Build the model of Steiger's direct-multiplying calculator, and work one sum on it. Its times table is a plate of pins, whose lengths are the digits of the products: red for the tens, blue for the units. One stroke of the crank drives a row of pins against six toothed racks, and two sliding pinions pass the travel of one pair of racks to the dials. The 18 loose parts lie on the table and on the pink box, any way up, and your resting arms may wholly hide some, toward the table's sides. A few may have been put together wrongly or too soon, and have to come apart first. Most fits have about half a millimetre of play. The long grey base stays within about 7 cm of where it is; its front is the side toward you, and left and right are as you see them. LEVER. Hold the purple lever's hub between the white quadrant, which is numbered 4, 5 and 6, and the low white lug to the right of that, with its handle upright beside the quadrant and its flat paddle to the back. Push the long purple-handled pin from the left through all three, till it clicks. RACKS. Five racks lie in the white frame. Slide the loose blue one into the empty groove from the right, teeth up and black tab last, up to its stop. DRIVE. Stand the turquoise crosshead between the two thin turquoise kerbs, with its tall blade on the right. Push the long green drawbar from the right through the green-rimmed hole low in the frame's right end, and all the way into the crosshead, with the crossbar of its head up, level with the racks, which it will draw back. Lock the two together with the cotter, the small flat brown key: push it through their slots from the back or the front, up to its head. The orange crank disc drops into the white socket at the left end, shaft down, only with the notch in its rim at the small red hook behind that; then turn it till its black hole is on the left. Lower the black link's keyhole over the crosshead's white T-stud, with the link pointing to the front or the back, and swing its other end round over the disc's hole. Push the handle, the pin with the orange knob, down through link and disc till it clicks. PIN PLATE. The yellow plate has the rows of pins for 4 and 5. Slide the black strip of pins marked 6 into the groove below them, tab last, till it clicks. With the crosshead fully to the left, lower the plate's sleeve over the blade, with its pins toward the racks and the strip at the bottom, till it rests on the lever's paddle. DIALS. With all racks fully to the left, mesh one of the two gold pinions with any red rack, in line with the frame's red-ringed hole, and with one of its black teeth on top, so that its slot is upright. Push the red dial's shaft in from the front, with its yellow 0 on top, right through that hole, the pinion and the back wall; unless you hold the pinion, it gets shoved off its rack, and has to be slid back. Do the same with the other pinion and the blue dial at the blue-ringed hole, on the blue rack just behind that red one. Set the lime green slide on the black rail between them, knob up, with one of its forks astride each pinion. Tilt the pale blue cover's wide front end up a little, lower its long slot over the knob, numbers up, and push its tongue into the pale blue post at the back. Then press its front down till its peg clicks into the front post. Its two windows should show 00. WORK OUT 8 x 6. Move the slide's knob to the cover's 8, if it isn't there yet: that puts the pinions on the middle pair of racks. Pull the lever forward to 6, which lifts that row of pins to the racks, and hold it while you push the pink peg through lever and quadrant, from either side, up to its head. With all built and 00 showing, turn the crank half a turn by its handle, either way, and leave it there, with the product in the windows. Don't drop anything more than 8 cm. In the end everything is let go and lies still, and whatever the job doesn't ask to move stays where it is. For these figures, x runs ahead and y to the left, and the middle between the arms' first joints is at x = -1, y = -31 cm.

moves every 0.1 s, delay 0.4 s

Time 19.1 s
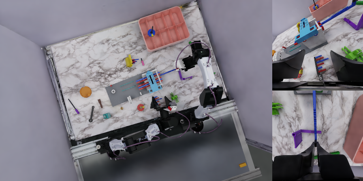C586 R577842314454587483462498593008 L539847264486510598593536510089

L501498500
L501498500
L501498501
L501498500
R501499498500499501493 L501498500
R501499495499498502493
R501499495499498502493
R502499494498498502493
R502499495498498502493
R501499496
R501499497
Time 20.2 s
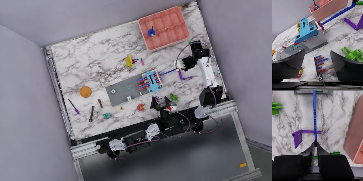C586 R577843313454587482462498592008 L539847264486510598593536510089

R501499498
R501499498
R499499497
R500499497
